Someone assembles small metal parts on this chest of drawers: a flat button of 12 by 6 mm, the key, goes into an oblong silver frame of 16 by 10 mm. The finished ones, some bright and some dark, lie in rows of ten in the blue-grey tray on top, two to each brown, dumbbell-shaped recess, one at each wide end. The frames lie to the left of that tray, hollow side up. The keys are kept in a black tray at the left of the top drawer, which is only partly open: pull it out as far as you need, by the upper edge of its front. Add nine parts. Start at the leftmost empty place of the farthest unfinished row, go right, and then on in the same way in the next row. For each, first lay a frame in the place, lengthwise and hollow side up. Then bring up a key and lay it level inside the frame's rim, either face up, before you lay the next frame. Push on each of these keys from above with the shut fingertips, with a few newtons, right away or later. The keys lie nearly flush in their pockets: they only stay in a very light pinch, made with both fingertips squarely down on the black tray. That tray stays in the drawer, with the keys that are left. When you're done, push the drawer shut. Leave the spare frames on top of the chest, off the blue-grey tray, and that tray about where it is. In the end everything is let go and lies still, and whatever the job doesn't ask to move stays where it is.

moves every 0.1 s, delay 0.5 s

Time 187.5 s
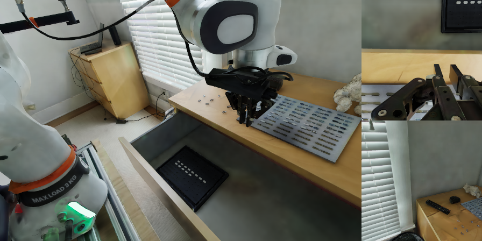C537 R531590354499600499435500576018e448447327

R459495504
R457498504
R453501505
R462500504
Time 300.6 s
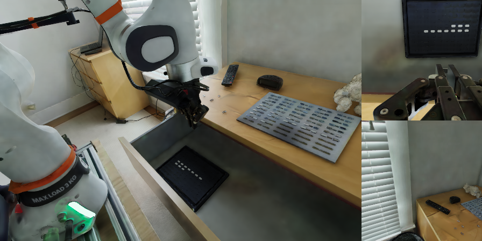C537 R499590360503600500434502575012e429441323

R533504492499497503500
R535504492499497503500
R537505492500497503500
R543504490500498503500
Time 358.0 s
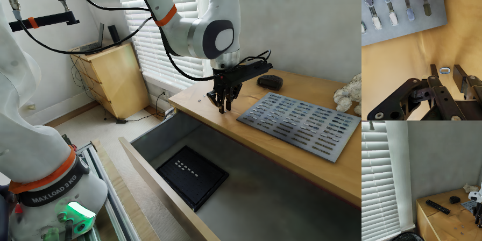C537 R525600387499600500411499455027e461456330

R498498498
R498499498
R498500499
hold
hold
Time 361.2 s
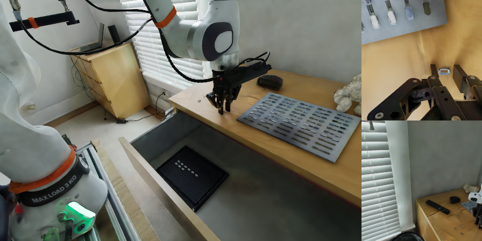C537 R525601387499600500411500455027e462456331

R498502499499500500493
R497502499499500500493
R497502499499500500493
R497501499
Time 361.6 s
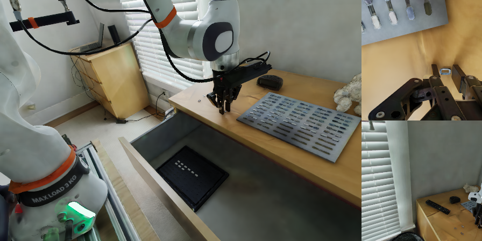C537 R526601387500600500411500455014e462456331

R497501498
R497502498
R497501498
R497501498
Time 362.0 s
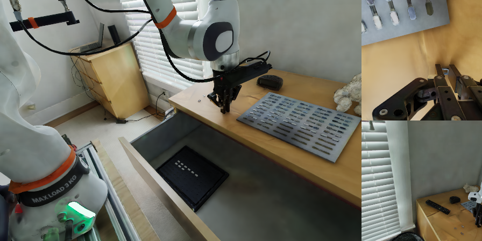C537 R526601387500600500411500455014e462456331

R497501498
R497495498
R497489498
R498476498
R499464497
R505461492500506501490
R509462486499512501490
R516471479499518502490
R521480475499523502490
R524488474500526502490
R526491474500527502490
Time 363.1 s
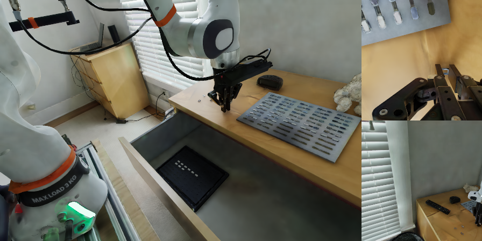C537 R527598388501600501410501457014e460455330

R526494476500528502490
R527495479500528503490
R527496480500528503490
R528496481501528503490
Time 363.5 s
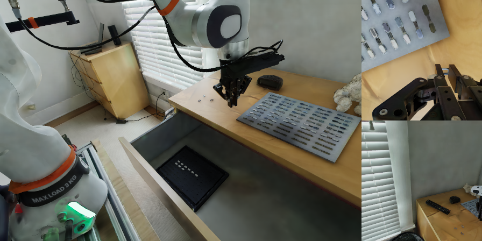C537 R534593382502600500403502476014e459454329

R528496481501528503490
R528496482501528503490
R528496482501528503490
R528496483501528503490
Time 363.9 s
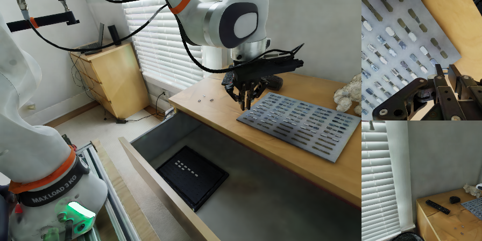C537 R543593374502600499400502504014e461455327

R528496483501527503490
R525496486501525503490
R519496490501520503490
R514499494501518503490
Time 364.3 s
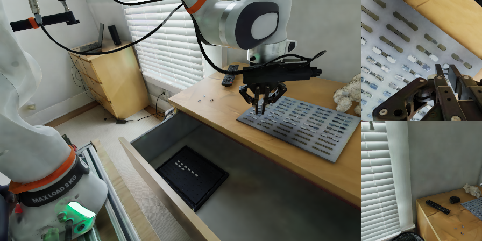C537 R552593367502600499405503532014e465458327

R510501497501517503490
R507502498501516503490
R505501499501513503490
R503501501501511503490
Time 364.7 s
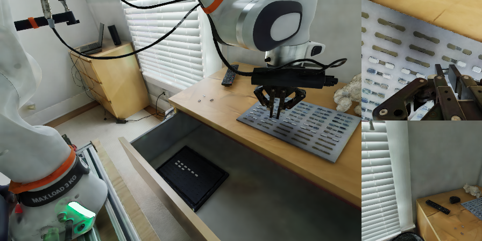C537 R561594360502600499416503555014e469461326

R501501502502510503490
R499501503502510503490
R499502503501509503490
R499500503501507502490
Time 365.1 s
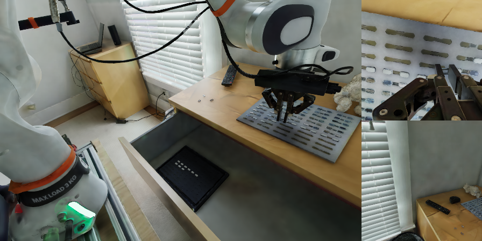C537 R564596358502600499425503566014e471463327

R499497504501505502490
R498494504502503502490
R499493504
R498493503
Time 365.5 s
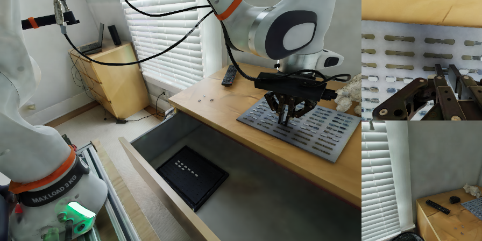C537 R565599358501600499431502573014e473465327

R498493503
R498493502
R497494501
R497495501
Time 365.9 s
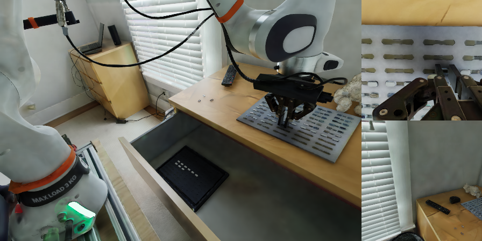C537 R565600358501600499434502575014e473466328

R497496500
R497497500
R497497499
R498498499
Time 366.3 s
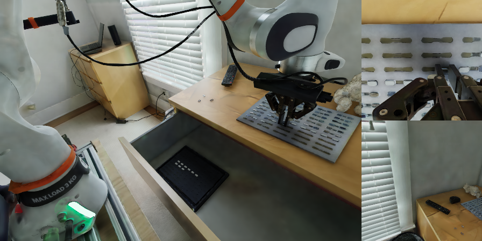C537 R565599359500600500436500577014e473466328

R498499499
R498500499
R498500499
R498500499
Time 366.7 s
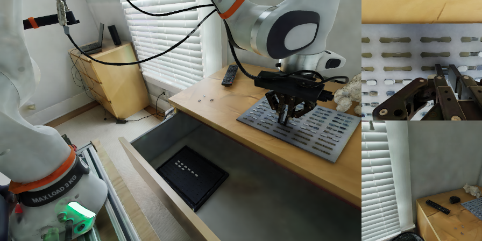C537 R565598359499600500435499576014e473466328

R498501499
R498500499
R498500500
hold
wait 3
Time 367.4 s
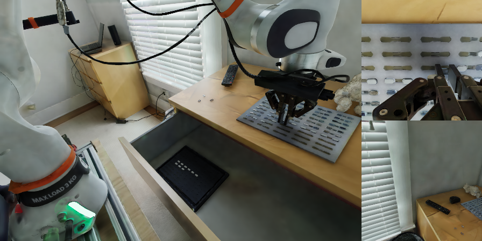C537 R565598359499600500435499576014e473465328

hold
hold
R501502500
R501504500
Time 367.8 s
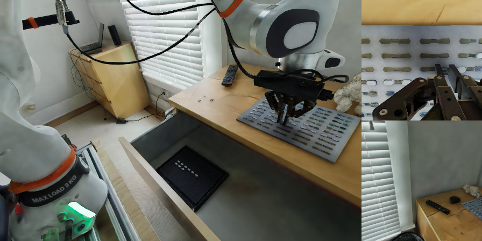C537 R564598358499600500435499576014e473465328

R501506500
R501507500
R502506501
R503505501
R504505501
R504504501
R504504501
R504504501
R504504501
